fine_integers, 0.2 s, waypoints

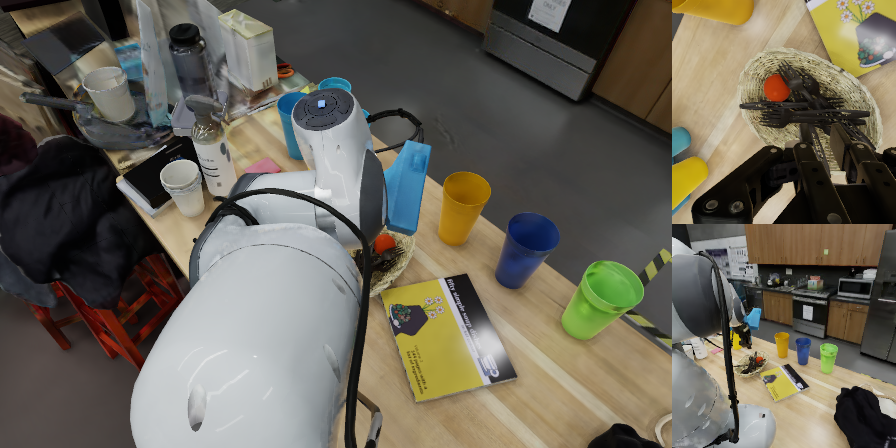R 379 291 187, 32 4 -95, -81 -51 -30, 23. Camera -2 -39 821, 43 46 -78, 73 -68 0
37938,29064,18679,-25410,14307,-3888,2325

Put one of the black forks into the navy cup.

34306,29084,17030,-28275,10079,-5579,2258
